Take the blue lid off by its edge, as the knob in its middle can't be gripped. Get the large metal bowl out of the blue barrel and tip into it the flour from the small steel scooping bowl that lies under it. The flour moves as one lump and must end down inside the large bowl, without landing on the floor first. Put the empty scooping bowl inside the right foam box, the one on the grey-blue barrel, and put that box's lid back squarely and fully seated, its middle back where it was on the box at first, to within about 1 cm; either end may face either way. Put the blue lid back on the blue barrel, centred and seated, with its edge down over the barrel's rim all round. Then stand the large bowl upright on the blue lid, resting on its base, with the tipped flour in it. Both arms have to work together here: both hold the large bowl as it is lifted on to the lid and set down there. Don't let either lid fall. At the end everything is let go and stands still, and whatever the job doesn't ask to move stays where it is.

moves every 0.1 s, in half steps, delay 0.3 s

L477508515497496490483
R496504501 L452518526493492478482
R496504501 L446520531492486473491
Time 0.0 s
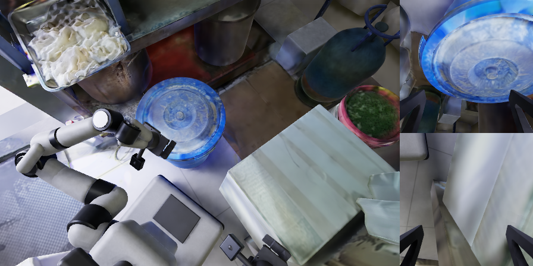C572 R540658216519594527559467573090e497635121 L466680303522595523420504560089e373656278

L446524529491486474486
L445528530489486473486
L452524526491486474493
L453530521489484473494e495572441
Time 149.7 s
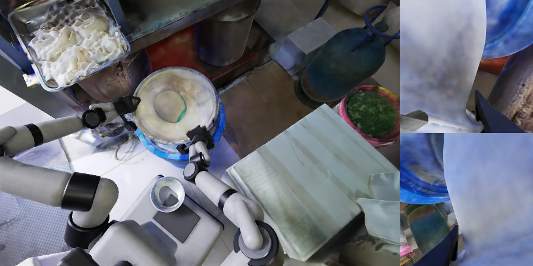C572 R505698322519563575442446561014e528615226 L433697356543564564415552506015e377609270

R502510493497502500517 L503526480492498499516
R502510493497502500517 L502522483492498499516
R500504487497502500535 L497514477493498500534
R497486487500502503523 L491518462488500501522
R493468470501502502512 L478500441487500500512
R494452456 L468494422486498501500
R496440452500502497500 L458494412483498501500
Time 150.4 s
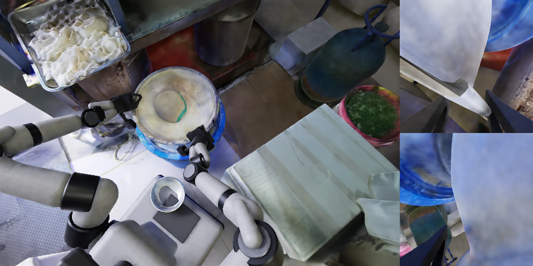C572 R504699320519564575441447561048e528613224 L432692358543560567415551509048e378607268

R502438453 L458490416483498501500
R519430475497502490508 L464516424478498501494e495480444
R530426497495500484508 L475540428474500502494e489498463
R534420509494498479505 L482552433473500501500
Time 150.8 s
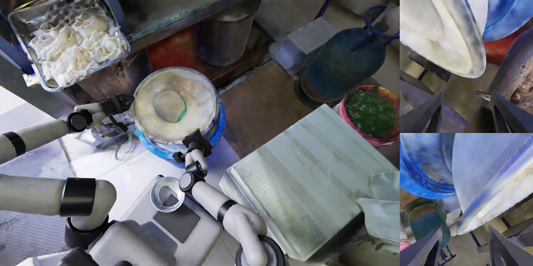C572 R501689311519564575440447560049e527606217 L425682349544560566415551510050e378600257

R526436511499500486500 L488546449477500503500
R526438511499500486507 L484548447477498503495
R527434509495498484507 L481552439473500501495e493506485
R534414514495498481500 L478556431470500500500e491508482
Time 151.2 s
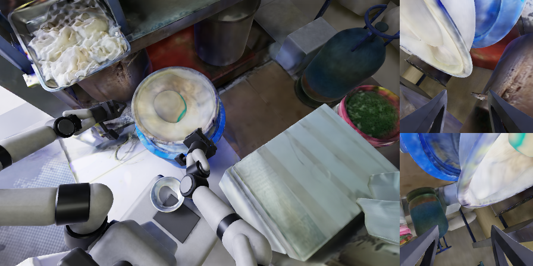C572 R506678310524565572433458561057e523596209 L421683341544565562414551508043e377597249

R527430515500500487500 L487544450478500501500
R528442501496500488506 L502552443477504503495
R531440488492500486506 L497566430471504505495
R543418490495502484500 L495572421468506504500e494508499
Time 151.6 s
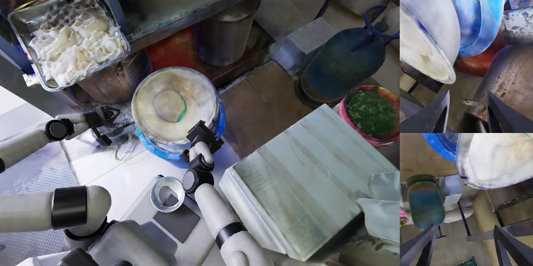C572 R511666312530565570427468561063e519591203 L415685336543570557413550504038e376597246

R529434498499502488500 L498562431471504502500e490512497
R530458480494504495500 L509564436475506504500
R531468459489506499500 L522574433476512508500
R542460450489510499500 L524592416470514510500
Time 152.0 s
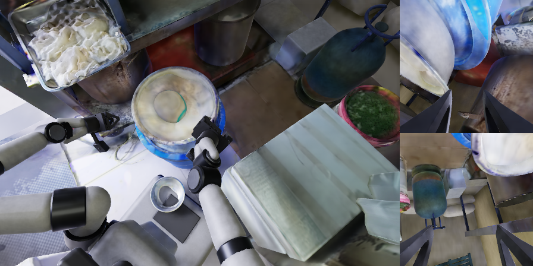C572 R517657309535566566425478562068e517588196 L413692328544577547412548503033e375598245

R530466467494508499500 L522578423472510506500
R526474465494508502500 L522576423472510506500
R532476453491510502500 L524584419472512509500e493524528
R539470442491512502500 L530596407469516509500e492530536
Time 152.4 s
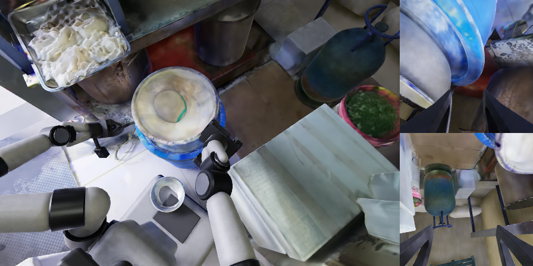C572 R523653301538571559426485566068e516586188 L416699323543581540410543509033e374600248

R525476463494510502500 L524572423474512505500
R527480459492510503500 L516564435478510507500
R530480450490510503500 L518578421473512511500
R541472441490512500500 L524588409471514512500
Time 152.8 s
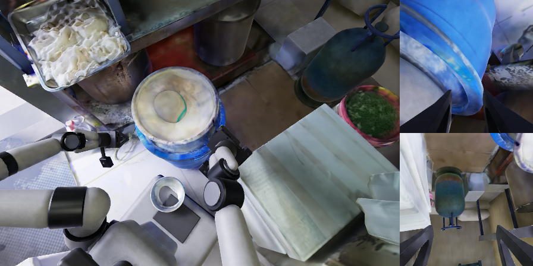C572 R529649292541575552430489571068e515586181 L420710315543586528410540514033e374604252

R531476461496510501500 L518568421474510509500
R526480462494508502500 L517568417473510508500
R531480451490510503500 L518576411473512511500
R539474442487512503500 L522586400470516510500
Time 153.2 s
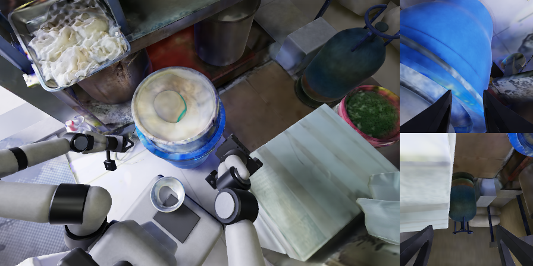C572 R534647283543579544434494575068e514586174 L423719309539590519409535520033e374607259

R528476461494508502500 L514564413473510508500
R526478462494508502500 L512564413474510509500
R530480450490510503500 L512572407473512513500
R539474442490512503500 L518582398470516513500
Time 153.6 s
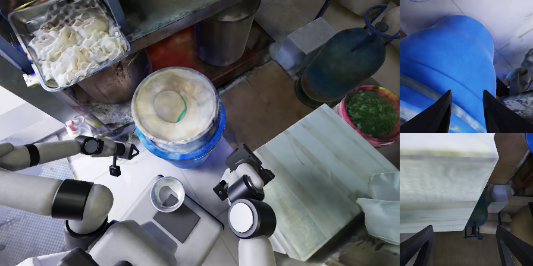C572 R541644274544583535438500578068e513587169 L427728302537593509410533527033e374613266

R526480462496508501500 L512560410474510509500
R523486465496508501500 L510558411474510509500
R526492458491508502500 L511564406471512512500
R534490449491510502500 L517574394469516512500
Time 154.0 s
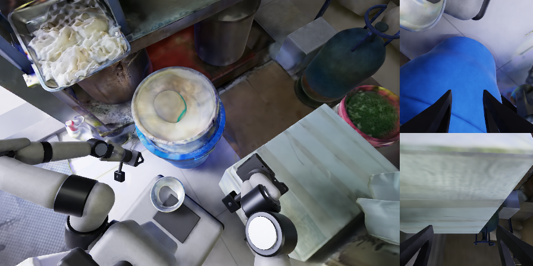C572 R547641265545585527442505581068e513588165 L431739295531595499410530532033e376620273

R523490467497506502500 L511552406473510508500
R515506476 L509548410473510508500
R513520480501502502500 L509548410472512509500
R517524479 L514550406470510507500
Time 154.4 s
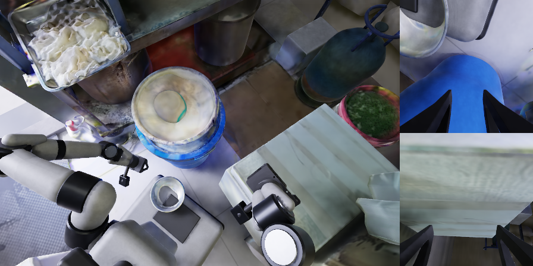C572 R552641257546587519445510583068e513590162 L434748288527596489412529537033e378628279

R506514491 L508534411475506507500
R504510495 L501528419478504507500
R504512495 L502526420476504505500
R504514492 L501528419475504507500
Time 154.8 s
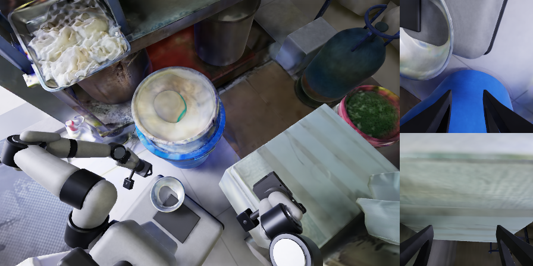C572 R555644253546587518446511584068e513591160 L437755283523595481414529541033e380635284

R504510495 L500522422476504505500
R502508496 L497518427479504506500
R502508499 L495516428479504506500
R502508499 L495516428480502507500
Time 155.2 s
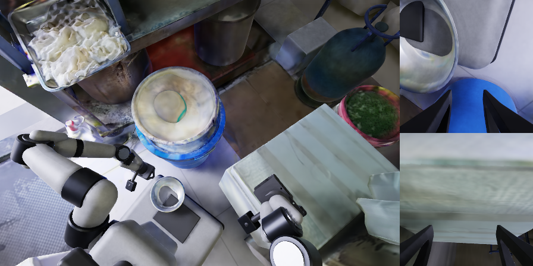C572 R556647251546587518446511584068e514592159 L439758280521595476415530542033e381640286

R502506499 L494516429480502507500
R500506497 L493516428479502506500
R499504498 L492514430481502505500
L491508432482502503500
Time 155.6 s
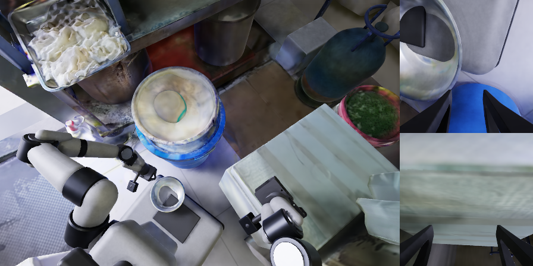C572 R557649251546587518446511584068e514592158 L440760278520594474415530543033e382642287

L490504434484502505500
L489504436484500505500
L490504437484500505500
L490504437484502505500
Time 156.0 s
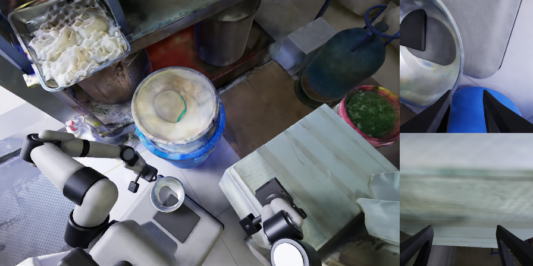C572 R557650250546587518446511584068e514593158 L440762277520594472415530543033e383644287

L492502453488502504500
L498500471493500500500
L499500486
L498500491
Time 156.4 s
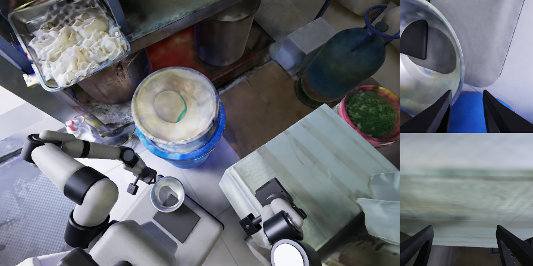C572 R557650250546587519447510584068e514593158 L439762272518593468415531542033e383645287

L500500493
hold
hold
hold
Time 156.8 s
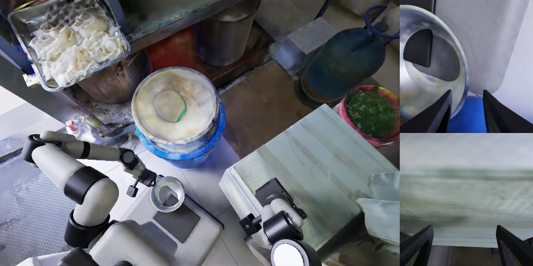C572 R557650250546587519447510584068e514593158 L439762271518592466415532542033e383646287

L502512493
L503526488
L505534484
L499532488
L500526493
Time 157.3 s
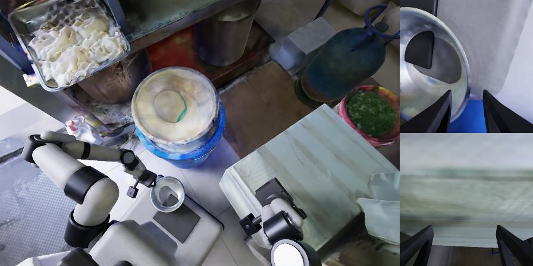C572 R557650250546587519447510584068e514593158 L440763269518592466415532541033e383646287

L499516498
L498514501
L498514501
L497516500
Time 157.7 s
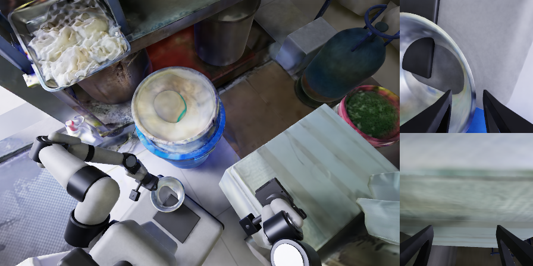C572 R557650250546587519447510584068e514593158 L441768266519592465415533540033e384651288

L497516500
L497518500
L498516501
L500510503
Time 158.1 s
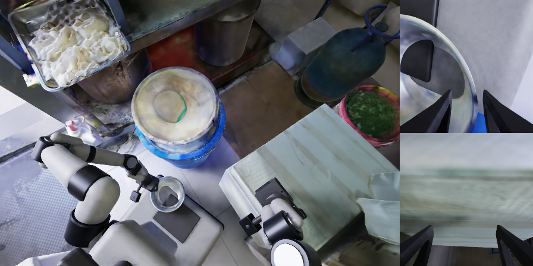C572 R557650250546587519447510584068e514593158 L441770265519592465415533540033e384653288

L498506507
L498504507
L498504507
L498504507
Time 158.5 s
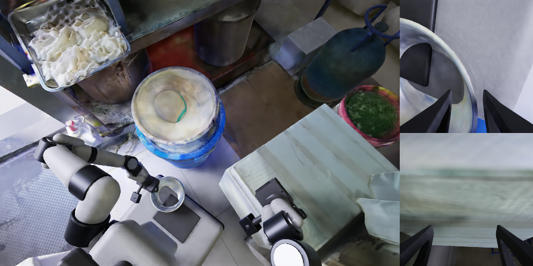C572 R557650250546587519447510584068e514593158 L441771264519592465415533540033e385655288

L498504507501502502476
L498502504501500502476
L500500500500500500488
hold
hold
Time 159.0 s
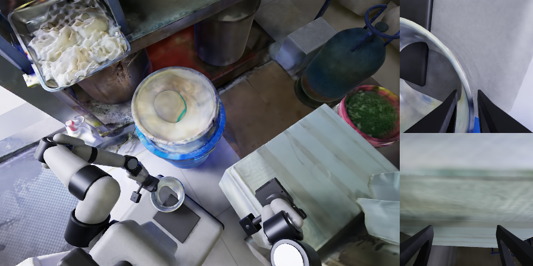C572 R557650250546587519447510584068e514593158 L441772265518592466415532541007e385655288

hold
L500500500500500500493
L500500500500500500493
L500500500500500500495
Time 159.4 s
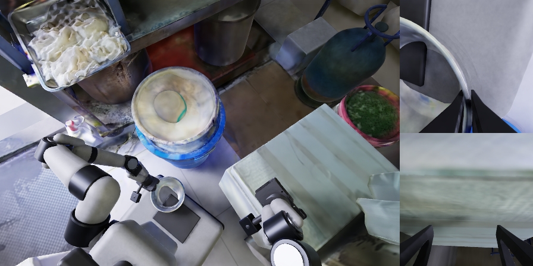C572 R557650250546587519447510584068e514593158 L441772265518592466415532541007e385655288

L500500500500500500495
L500500500500500500495
hold
hold
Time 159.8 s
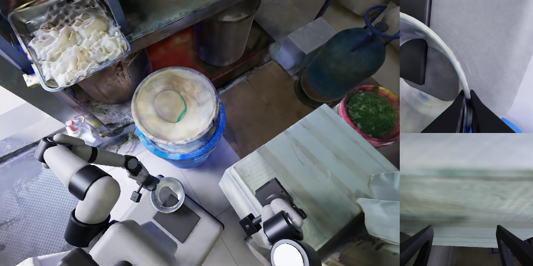C572 R557650250546587519447510584068e514593158 L441772265518592466415532541006e385655288

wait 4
R500506500
R500512500
R500510500
R502512499
R503514498
R500514497
R502512499
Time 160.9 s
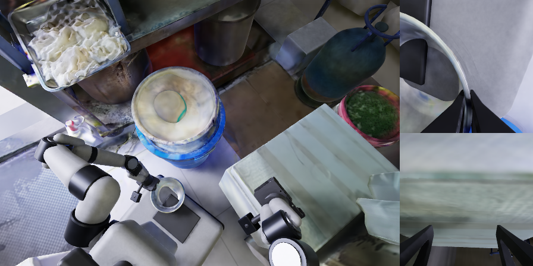C572 R557651251546587520446509584068e514593158 L441772265518592466415532541006e385655288

R502512499
R502514499
R500514497
R502514499
